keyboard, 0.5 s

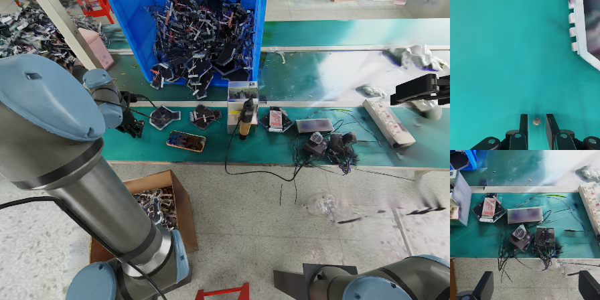R 374 311 285, 2 88 47, 100 -1 -3, 88. L -426 719 499, 0 100 0, 100 0 -1, 22. Camera 738, -3 87 50, 100 4 0

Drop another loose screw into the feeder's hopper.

L> f4 s1
